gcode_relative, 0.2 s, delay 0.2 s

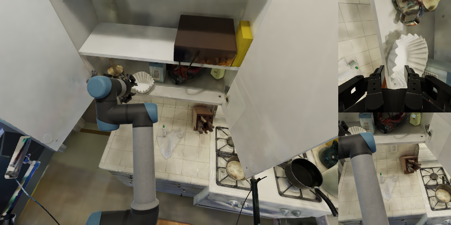R 669 214 553, 64 -11 -76, 75 -13 65, 36. Camera 155 -43 1186, 53 8 -84, 15 -99 0

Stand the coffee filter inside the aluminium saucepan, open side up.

G91 G1 X1.0 Y-0.4 Z-1.2 A0.0 B0.0 C0.0 S36.0
